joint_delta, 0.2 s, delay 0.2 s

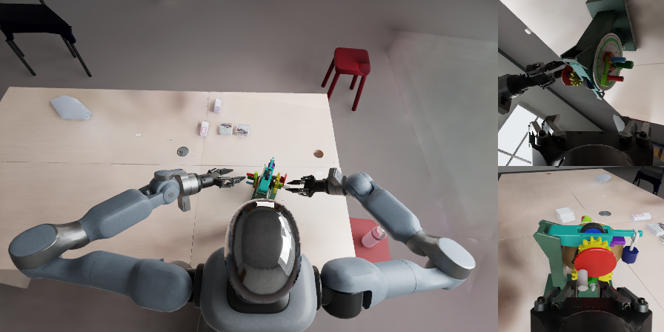R joints -18 18 -30 102 49 -9 -43, 449 -144 154, 24 80 -55, 96 -29 0, 28. L joints -56 -10 99 -127 70 -15 -5, 429 68 290, 46 -78 -42, 64 62 -45, 80. Camera -116 27 1247, 52 0 -85, 2 -100 1

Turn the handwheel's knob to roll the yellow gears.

R501469507502516516477501 L500500500500500500500501
